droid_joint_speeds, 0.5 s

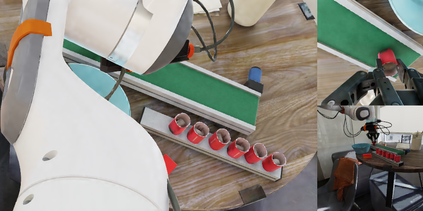R joints 1 27 -20 -82 18 121 -31, 735 -167 75, 25 4 -97, -15 99 0, 29. Camera 298 0 711, 40 -34 -85, -14 -94 31

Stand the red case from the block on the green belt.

[0.00, 0.00, 0.00, -0.02, 0.00, 0.02, -0.02, 0.48]
